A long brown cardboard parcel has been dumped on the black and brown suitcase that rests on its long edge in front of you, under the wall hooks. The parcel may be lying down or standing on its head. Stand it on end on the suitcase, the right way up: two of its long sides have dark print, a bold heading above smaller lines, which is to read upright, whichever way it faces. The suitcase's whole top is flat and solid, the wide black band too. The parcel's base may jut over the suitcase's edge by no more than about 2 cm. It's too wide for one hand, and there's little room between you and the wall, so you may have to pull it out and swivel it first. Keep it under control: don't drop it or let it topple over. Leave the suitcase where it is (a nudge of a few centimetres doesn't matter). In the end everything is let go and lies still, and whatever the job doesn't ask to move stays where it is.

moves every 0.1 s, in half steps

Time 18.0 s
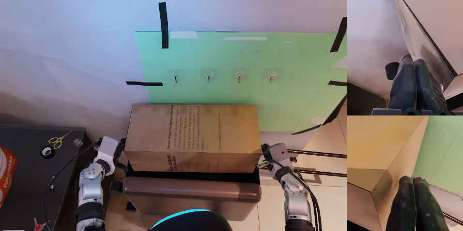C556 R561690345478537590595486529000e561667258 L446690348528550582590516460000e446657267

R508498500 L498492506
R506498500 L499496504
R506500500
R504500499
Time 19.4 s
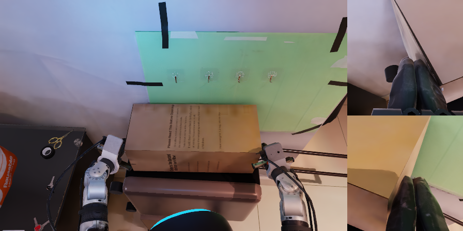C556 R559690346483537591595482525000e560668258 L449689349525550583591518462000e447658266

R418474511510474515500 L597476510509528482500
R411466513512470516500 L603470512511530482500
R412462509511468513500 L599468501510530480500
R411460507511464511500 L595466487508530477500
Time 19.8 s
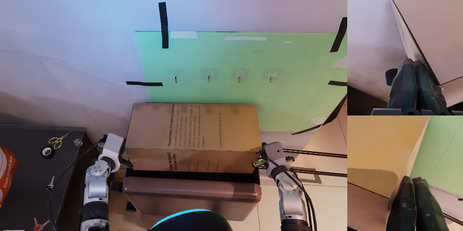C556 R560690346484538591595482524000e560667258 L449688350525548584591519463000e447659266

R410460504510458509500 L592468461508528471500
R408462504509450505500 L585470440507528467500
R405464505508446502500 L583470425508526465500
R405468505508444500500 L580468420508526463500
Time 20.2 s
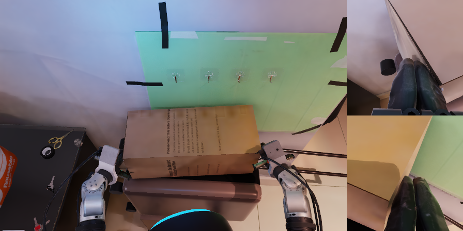C556 R558690345476543587591478536000e563665260 L448688339526546585593511465000e446663255

R405468507509444498500 L580460422511524461500
R405470507509442498500 L576462421511522461500
R404470509509442498500 L574460421513522462500
R403472506509442498500 L573458423515522463500
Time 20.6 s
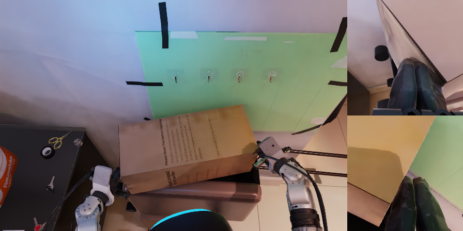C556 R555690347465548581581472552000e566663264 L448689325527544586595501470000e447667241

R403474506509442498500 L573460425514522464500
R403476506507442496500 L572458427516520465500
R401478506507442496500 L572456429518520466500
R401480504507442496500 L571456430520520466500
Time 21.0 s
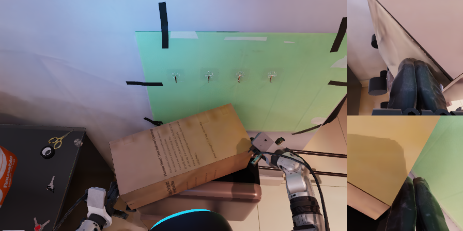C556 R550690350455552572566466566000e567660271 L448689311526541587596492475000e451667227

R399482503507440498500 L570456434522518467500
R398482503507440498500 L570456436522518467500
R396484502507440496500 L571456439521516468500
R394486502505440495500 L570456443523516469500
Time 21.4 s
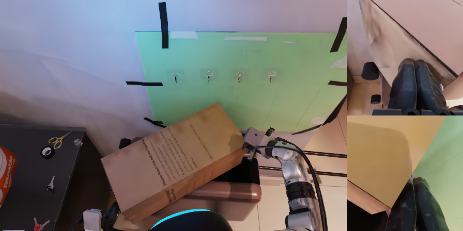C556 R544690353446557562549460578000e566657279 L449689299525536590597483480000e457664216

R392488501505440495500 L569456446524516471500
R391488503508438494500 L568458448524516471500
R392496499506438493500 L568458457526516474500
R393498497504440493500 L566458462525514476500
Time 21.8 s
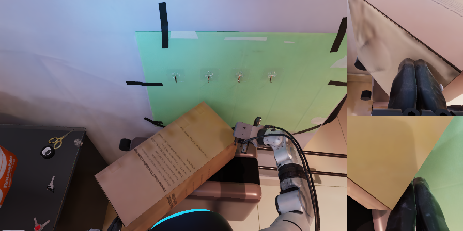C556 R536689359440561552528455585000e561653289 L452688289524529593595475483000e464661209

R401500491503448497500 L563460476522516479500
R411500486502454501500 L556464484521518483500
R428510474498464501500 L550476493516518486500
R440520469495470503500 L544490491510516486500
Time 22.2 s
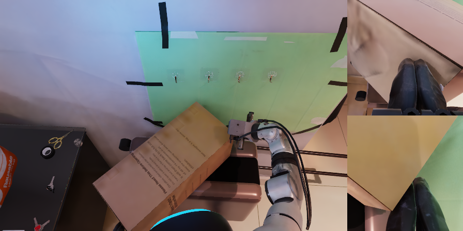C556 R533690361439564547518454587000e556649296 L454688285524525594595472484000e467660207

R453512475498476501500 L536496489505512489500
R468510481498482501500 L527502485500510492500
R480504488498490499500 L520504481498508493500
R492500498498494499500 L511506476495506495500
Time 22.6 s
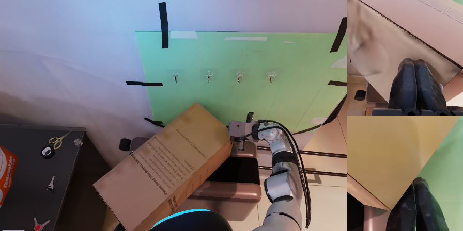C556 R533690360438564546515453587000e557649296 L454689285524525594594472483000e467660207

R519494497504508507500 L483512481498516516500
R552492494508522515500 L452520487500526537500
R570476486521540531500 L414526503496536561500
R575456492532550542500 L387528510490538572500
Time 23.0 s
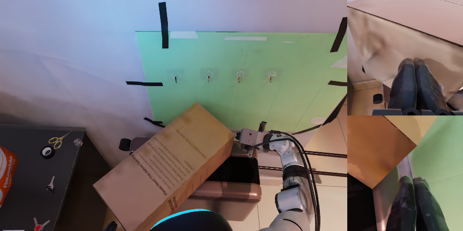C556 R544694355441558556531453582000e562654287 L445690287535531588593497464000e456661212

R543456472533552553500 L385522524484544574500
R518456464532554559500 L388516536482544572500
R478464450522548564500 L406512549475548568500
R460464450518542563500 L421514555470552564500
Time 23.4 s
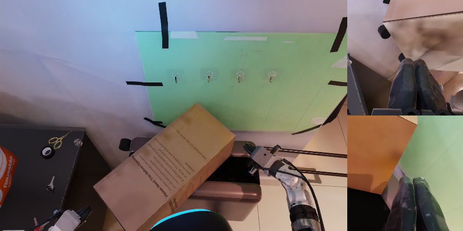C556 R547692346447535577565458563000e566662267 L428689297540552575574530440000e438659227

R440476446506534562500 L454516562465558561500
R427488442498528562500 L472518565463562558500
R416490450487522563500 L518528557459568551500
R404498449478518564500 L544534550458572548500
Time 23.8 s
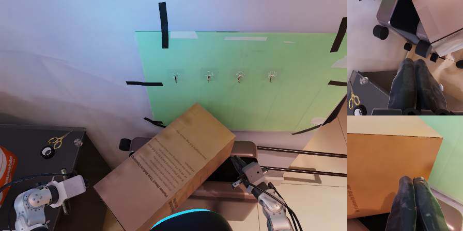C556 R534691334455517588588492547000e557668251 L426687316540579545524539411000e431647257

R415498462473514559500 L565544528463562535500
R427498472472510550500 L565540512470552527500
R452496485481504532500 L536536491480528513500
R472498490489500516500 L511518491490510506500
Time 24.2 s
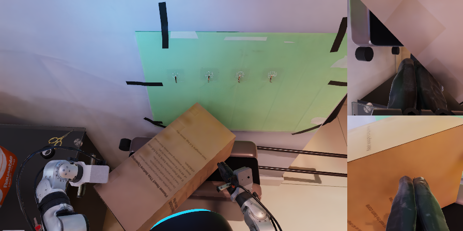C556 R525691330457518588590520540000e551669245 L436691320538590522492527404000e437641272

R485500496496498507500 L497512489
R488500497 L500506494
R488500497 L500506494
R488500497 L502506494
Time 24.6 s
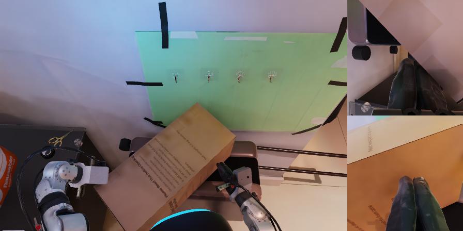C556 R524691330456519588589521540000e551669245 L435692319537590521493526404000e437640273

R492500498 L501504496
R494498498 L501502496
hold
hold
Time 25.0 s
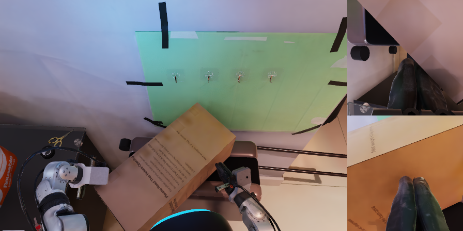C556 R523690330456518588589522540000e551669245 L435693319537590521492525404000e437641272

hold
hold
hold
R486498513503504503500 L509504496497506503500
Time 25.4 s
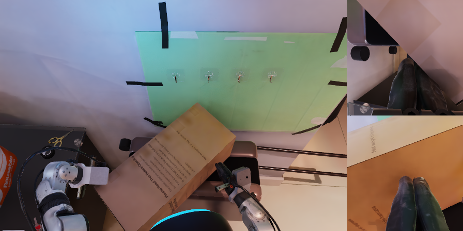C556 R523690330456518588589523540000e551670245 L435692319537590521492525404000e437642272

R475496524505510504500 L518506495494510507500
R476498529501506502500 L521506485496502501500
R485500523496498499500 L521506477496492493500
R480502528487488501500 L526502459495474480500
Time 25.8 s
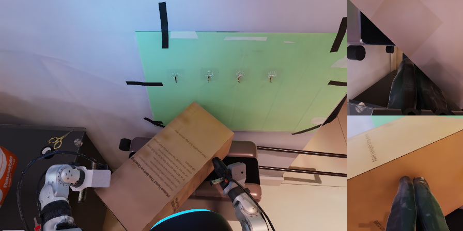C556 R521689335459517590590524537000e548671249 L436694316537591521497523403000e435647264

R473502536482484503500 L527498447495460472500
R464500542479482502500 L530492436497448464500e478536384
R460502541475480501500 L533482441504444462500e485520382
R456504540473480499500 L538482444505444460500
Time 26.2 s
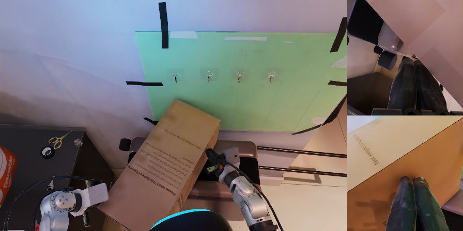C556 R515689343450527582586529542000e550672260 L440695303545584531532517407000e432654244

R453504541473480499500 L540480453507444460500
R451506541474480497500 L538478459511444461500
R450510540472480494500 L535476464514444464500
R446508539474480491500 L536478466513446466500
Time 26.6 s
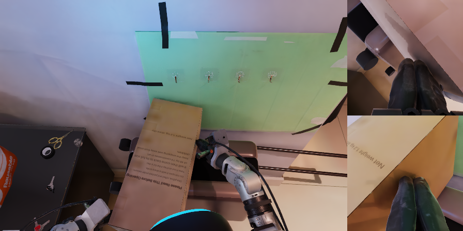C556 R507689351443540572582533547000e547669275 L447695293549572549565508424000e438658226

R442510536472480488500 L533476470515448469500
R437506532477478487500 L535482470515448469500
R434508529477478485500 L537484473517450469500
R433510523478478483500 L537486477518454474500
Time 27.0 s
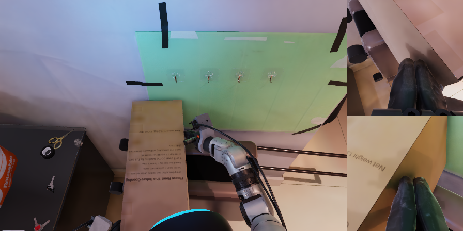C556 R498689357440551561580532551000e543664288 L453694287544560567584498446000e450660214

R435514517478478482500 L541488480517458476500
R451512511483482485500 L531488486515470483500
R459508505488486490500 L529490492512482487500
R475504499495490496500 L518492495506494493500
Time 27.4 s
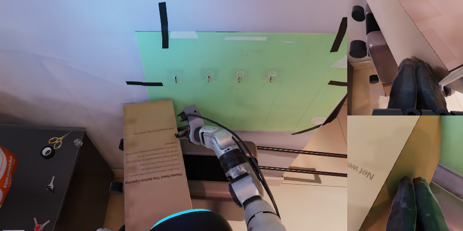C556 R492691362443564552580528554000e537655298 L457693285532549581594491468000e463660208

R490502499496496499500 L507494496502498499500e501492490
R509504474505494504514 L491500502502498499514
R530508450511492505510 L477506508502494499508
R538506421520488510518 L463518515501490496511
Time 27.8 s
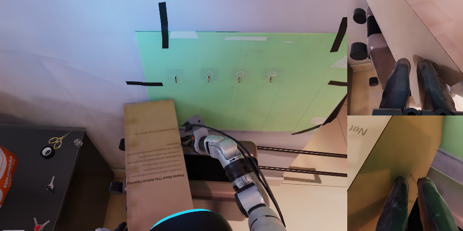C556 R497698354442564549578528556013e542661291 L455693286532547582595491469010e462660209

R545492421530490510511 L450526517497486497505
R542492416536490514518 L447534519497484497515
R536492416537492516513 L452538518497482495511
R534498416537494515520 L457544519497482495520
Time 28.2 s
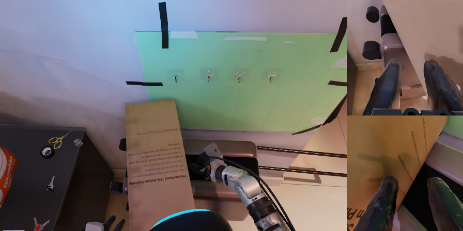C556 R506703334435553554574526562036e554669269 L447698291527546585596488476027e459664215

R530502415540496513514 L461546522499482496515
R528508412542498514523 L470546525504484495529
R525510409543498516517 L479548525505486495522
R517504430543500518526 L486540515507492496531
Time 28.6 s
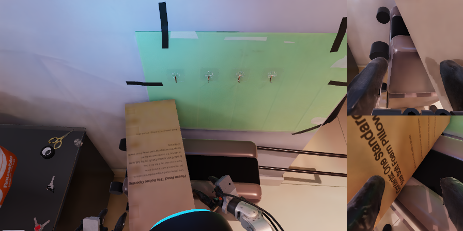C556 R511706319432537563572521566061e557668251 L443703297522542588597485483058e458667221

R512498449543502518518 L490530508511496497521
R505494474528502510509 L494518498506498500511
R508500486514502502500 L497512495
R505502495 L500506494
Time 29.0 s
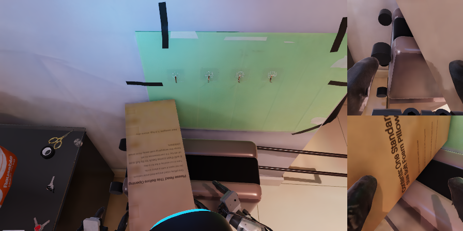C556 R512705313431519570572515568079e553669246 L442707299522537590597484483079e458669225

R503504497 L500506494
R503504497 L500506494
R502504499 L500506494
L500504494
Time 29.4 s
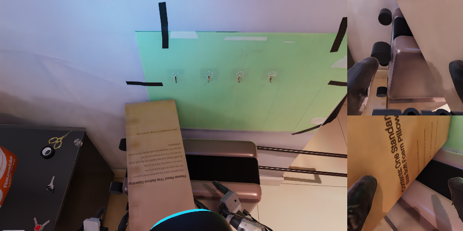C556 R512705313431519570572514568079e553669246 L442707298521537590597484484079e458669225

R502504499 L499504496
hold
hold
hold
R499498504 L514498523
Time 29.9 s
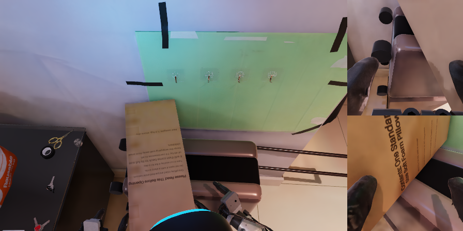C556 R512705313431519569572514568079e553669246 L442707298520538590598484484079e459669225

R497496510502502501500 L529498543501502504500
R490496508 L535498539
R482498505 L532500519
R469496493501494504500 L539498509499508496500
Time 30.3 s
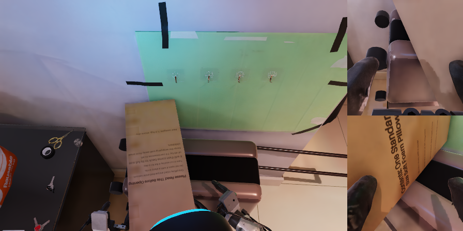C556 R511705313431519570572514568079e552669247 L446707303520538591598486484079e460670227

R456492488500486506500 L551498510500512492500
R448488484502484507500 L560494515503518488500
R437482480504478509500 L574490516506524485500
R434474482508478510500 L577484521510524486500
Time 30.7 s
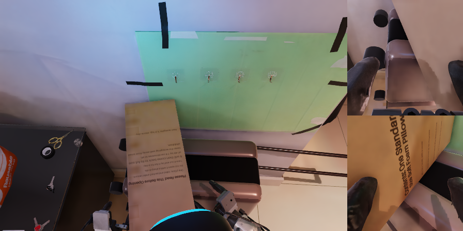C556 R509705313430518569572513569078e552670247 L447707303520538590598486484077e461670227

R432466483509476513500 L580478526513526485500
R437458480511478513500 L575468521512524487500
R438448477513480514500 L572458516514524485500
R441446473513480514500 L573452512514524485500
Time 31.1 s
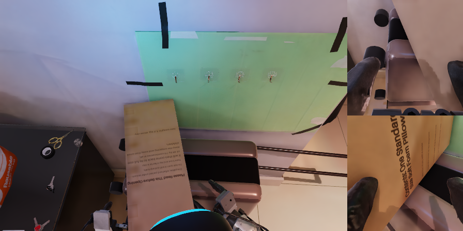C556 R509703314431517571573512568077e552669246 L447707303519539590598487485076e461669226

R440448469513478514500 L570448509516526486500
R439442458513476512500 L564438501516526486500
R440434448515476513500 L560426494518526486500
R438422446517476513500 L555412490521526485500
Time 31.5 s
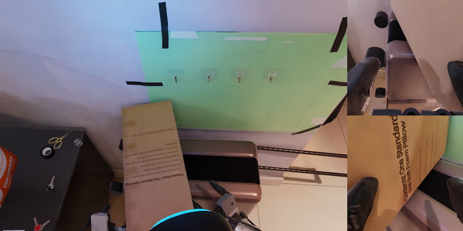C556 R509698310432514572573510567076e553667241 L447702300519539590598487485076e461668222

R438414448519476514500 L552406492523524486500
R438410454522476512500 L549402495523526486500
R439406458522476512500 L548400499521526485500
R442404463523478513500 L547398503521526485500
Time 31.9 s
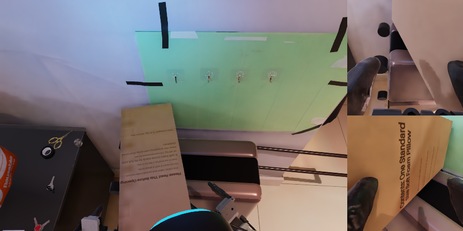C556 R507688307431509572573506568076e554664236 L445691297519536591598487484076e460666217

R443402468523478513500 L547398503519526484500
R443400472523478513500 L548400505518528486500
R445402474522478512500 L549398509520530487500
R448406479522480512500 L552398514520530487500
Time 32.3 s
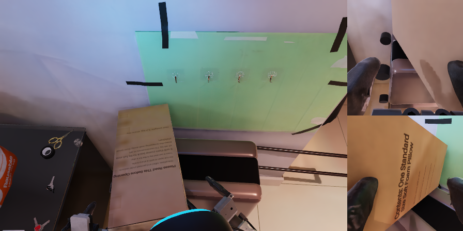C556 R505676307431501573573501569076e554662233 L443681297520535592598487484076e457664216

R451410482522480512500 L555398517520530487500
R454410487522480512500 L558400522520530487500
R455412490522478512500 L560402523520532487500
R457412492522478510500 L564404524520534489500
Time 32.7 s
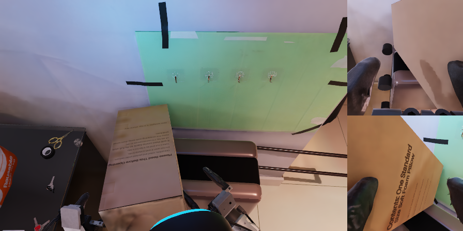C556 R503665309431493572573496568076e554663235 L441670300520533592598488483076e451664219

R460412493522478510500 L568408523518534488500
R464414494522480510500 L574412525516536488500
R469414493522480510500 L576414525515538490500
R469416491524482511500 L579418528515540490500
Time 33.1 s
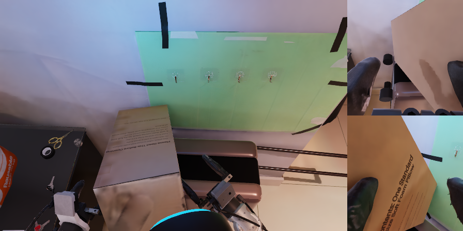C556 R502655314432487572574490567076e554666239 L441660306520531593598489482076e445663227

R471416492523482513500 L579420528515542490500e457486557
R471416492525482513500 L578424532515542490500e459482559
R471414492526484511500 L580428533513546489500
R471418492526486511500 L581430539514546487500
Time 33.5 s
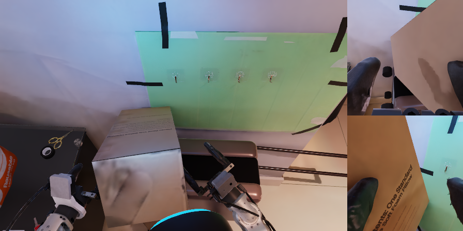C556 R503647319435480574576485563076e553669245 L441650313524528593597491478076e438660237

R471420492528486510500 L581436539511546489500
R471422494531486509500 L581438543511546489500
R471424494531486507500 L583440544511548489500
R469426493533486507500 L583440544511548489500
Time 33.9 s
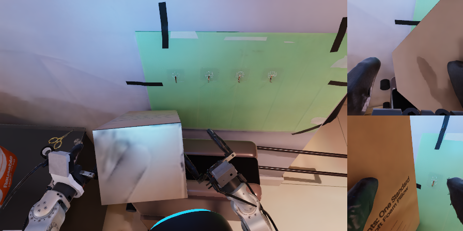C556 R505639325440471575580479556076e551671252 L442643323529526592596492472075e434655248

R466428495536486506500 L583438544513548489500
R468428495545486504500 L583432544516550488500
R469426493551488502500 L586426542520550489500
R466428495544486500500 L588422541520550489500
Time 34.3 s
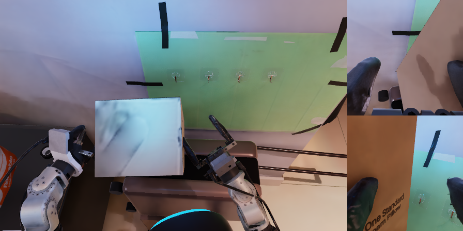C556 R505632331444458572583470547076e549672260 L443638334534525591594491467075e432649257

R463434498534486499500 L588420541519548491500
R463442504529484500500 L592422542519548491500
R462448510532484498500 L596424543522548489500
R461460514534484497500 L597430546524546488500
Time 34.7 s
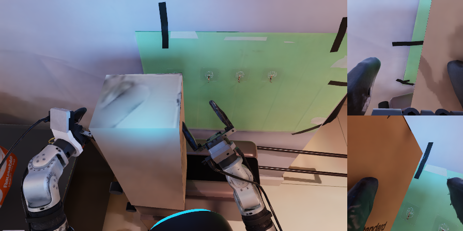C556 R506627337446451569584466541076e547672268 L443634343537524590593491464075e433644265

R460470518535482493500 L599438546524544488500
R456482515529482493500 L600448544524542490500
R453492512522480494500 L601456540521540491500
R451492499518478495500 L596454527521540491500
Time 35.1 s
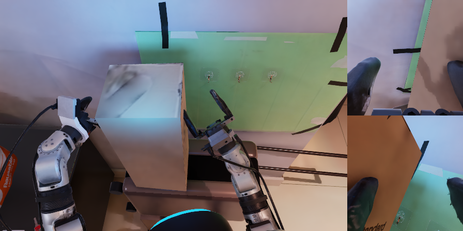C556 R506628347447446566585462537076e546670276 L444636354538522590592490463075e436641272

R449484488518478495500 L598446515521540491500
R449482474520478495500 L597446502521540491500
R451482468520478495500 L597446496523540492500
R449486465518478495500 L595450493523540492500
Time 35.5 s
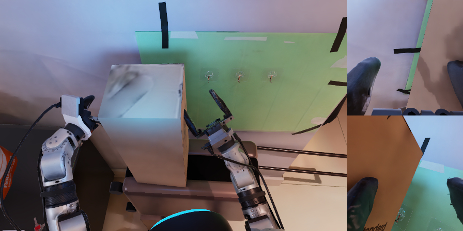C556 R507631348447444564585461537076e545669278 L445638356539521590592491462075e438641273

R446494469514480494500 L594460491519538491500
R449500475508482492500 L586474490513534491500
R450506480505482489500 L577484490506530493500
R460514487499486489500 L555500488498522493500
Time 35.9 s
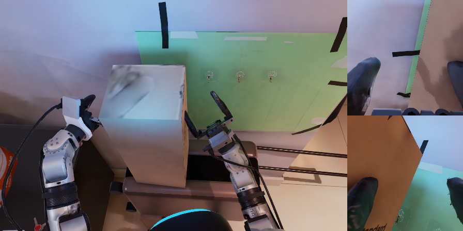C556 R507631347448442563585462535076e545669277 L445638356540518590591493460075e438642273

R471520494494490490500 L535516487493516496500
R480516497494492492500 L518516488492510498500
R487512501495494495500 L501516490492504500500
R482510497498492493500 L505508495494504500500
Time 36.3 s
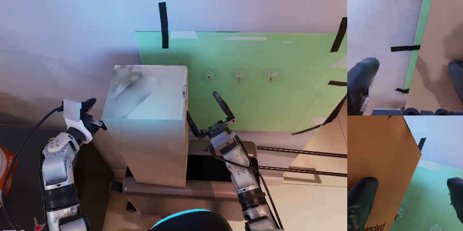C556 R509632348449442564586463535077e545670277 L445641354542521589591491459078e437643272

R480510499498492493500 L509500498
R478510498498492493500 L511492499
R476508497498492493500 L510490501
R476508497496492493500 L510490501
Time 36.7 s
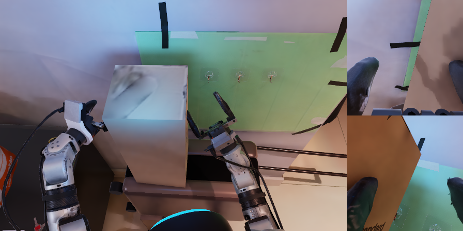C556 R509632348449442564586463534077e545670277 L446642354542522588591491459079e437643272

R476508497496492493500 L508490500
R476508496498492493500 L508490500
R476508496498492493500 L508490500
R476508497498492493500 L508490500
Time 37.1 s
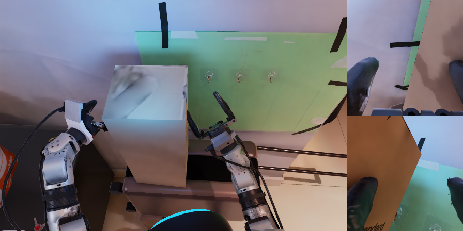C556 R509632348449442564586463535077e545670277 L446642354542523588591491459079e437643272

R476508497498492493500 L506490500
R476508497498492493500 L506492500
R476508497498492493500 L506492502
R476508497498492493500 L504492501
R476508497498492493500 L504492501
R474508497498492493500 L504494501
R474508497498492493500 L502494501
R476508497498492493500 L502494501
R474508497498492493500 L502494501
R474508497498492493500 L502496501
R474508497498492493500 L502496501
R474508497498492493500 L502496501
R474508497498492493500
R512506487498492493500 L474500491
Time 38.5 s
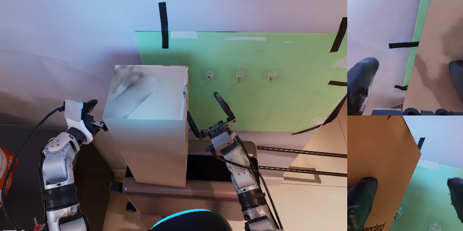C556 R509633348449443564586463535077e546670276 L446641354543522587590491458079e437643271

R550504476498492493500 L447504483
R564502441499492496500 L428510451
R570486418505498505500 L411530425494488500500
R540484409507498504500 L428534416492488500500
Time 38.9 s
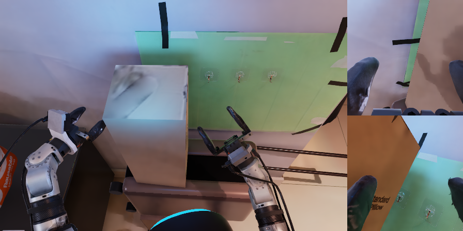C556 R518638337443449565582459540079e553670266 L438641345547519586588492454079e433643265

R522480421509498505500 L454524425494492500500
R509480453507498504500 L467516456494490500500
R504480478507500504500 L472514480494490500500
R502484494 L472516494494488500500
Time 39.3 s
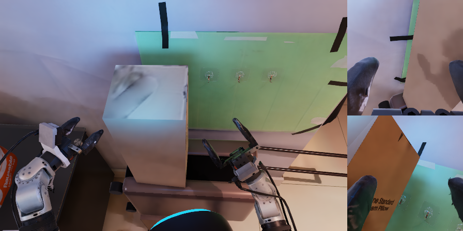C556 R520636329443447563582459540079e555670258 L437640338549517586587492452079e430646259

R502490499 L470524496491486502500
R502492501 L468524497491486502500
R502492501 L469526498489486501500
R502494501 L476520497492490500500
